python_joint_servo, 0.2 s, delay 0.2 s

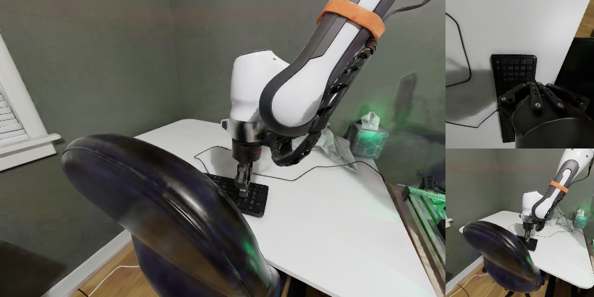R joints 8 21 2 -134 -1 155 -3, 505 100 65, -1 1 -100, -23 97 1, 0. Camera 351 459 389, 48 -76 -44, -85 -53 0
arm.servo_j([0.142, 0.360, 0.041, -2.334, -0.017, 2.706, -0.044])
arm.gripper.move(0.000)

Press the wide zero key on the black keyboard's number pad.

arm.servo_j([0.148, 0.366, 0.035, -2.326, -0.032, 2.710, -0.025])
